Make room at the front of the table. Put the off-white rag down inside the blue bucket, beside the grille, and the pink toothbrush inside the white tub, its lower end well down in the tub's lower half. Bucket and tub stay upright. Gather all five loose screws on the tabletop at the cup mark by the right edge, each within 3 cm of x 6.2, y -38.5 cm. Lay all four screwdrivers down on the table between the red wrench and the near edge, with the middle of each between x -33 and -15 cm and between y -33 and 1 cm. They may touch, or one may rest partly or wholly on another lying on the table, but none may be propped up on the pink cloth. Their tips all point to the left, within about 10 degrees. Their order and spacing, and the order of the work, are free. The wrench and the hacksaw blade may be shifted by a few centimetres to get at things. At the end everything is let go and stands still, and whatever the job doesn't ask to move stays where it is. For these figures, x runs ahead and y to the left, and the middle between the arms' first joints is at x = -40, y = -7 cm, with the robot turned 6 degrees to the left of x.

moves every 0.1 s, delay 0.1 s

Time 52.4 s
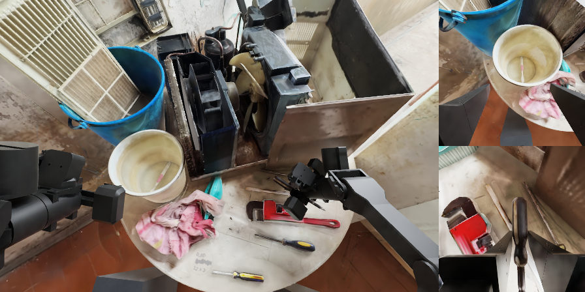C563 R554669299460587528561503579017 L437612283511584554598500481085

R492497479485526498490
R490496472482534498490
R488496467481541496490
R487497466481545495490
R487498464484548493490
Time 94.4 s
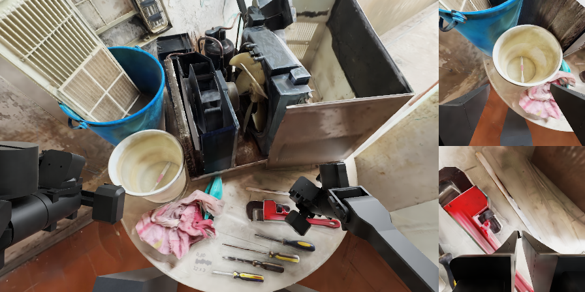C563 R568670292483593533567486573004 L437612283511584554598500481085

R562506526505501499496
R560507525505501499496
R550506521504500499496
R541505517504500499496
R526510511
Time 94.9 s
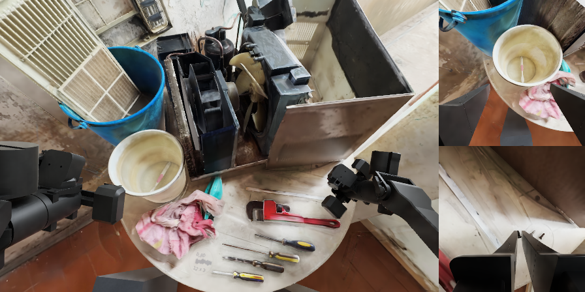C563 R595674304484590540567480572004 L437612283511584554598500481085

R516515507
R506517503
R502516500
R500510499500500500514
R500504499500500500509
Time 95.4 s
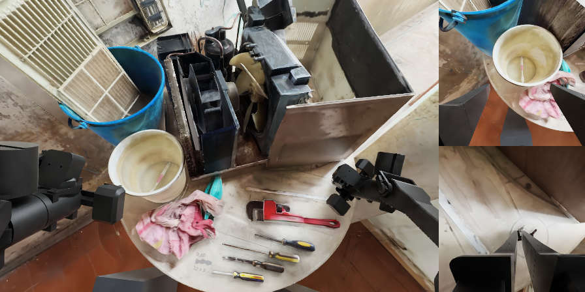C563 R599680306484590541567480571005 L437612283511584554598500481085

R500500500500500500507
R500500499500500500494
R500500499500500500505
hold
hold
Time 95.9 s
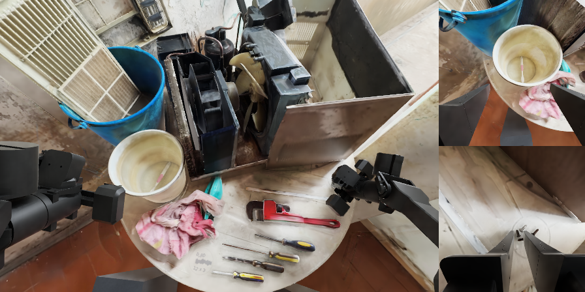C563 R598680306484590541567480571013 L437612283511584554598500481085

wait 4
R499492499498504501500
R500484497496507503500
R499471492494513505540
R498462486491518506540
R497457481490521506540
R496458479490521505537
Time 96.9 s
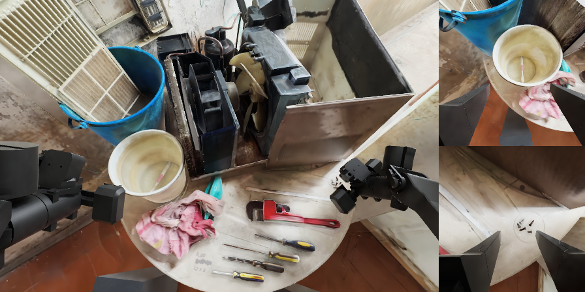C563 R598666301486593533583493555063 L437612283511584554598500481085

R497464482492518504523
R497470485494515504505
R498480489496511503500
R499486492497507501500
R500493497498504500500
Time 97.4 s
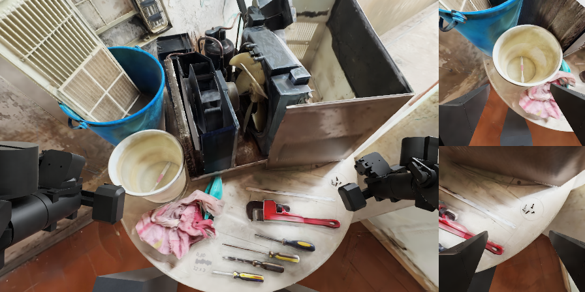C563 R597652294489596527594501534086 L437612283511584554598500481085

R500497499
hold
hold
hold
hold
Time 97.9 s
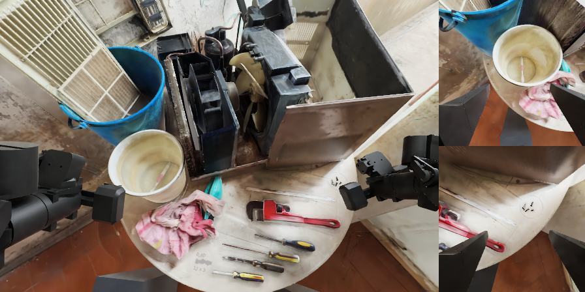C563 R597651294489596526594501533086 L437612283511584554598500481085

hold
hold
hold
hold
hold
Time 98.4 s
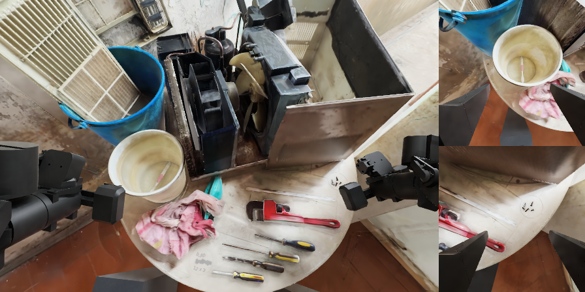C563 R597651294490596526594501533086 L437612283511584554598500481085

hold
hold
hold
hold
hold
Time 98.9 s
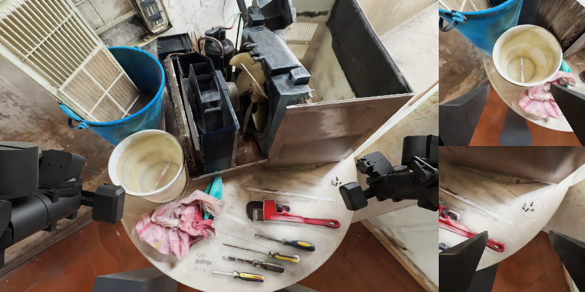C563 R597651294490596526594501533086 L437612283511584554598500481085

done
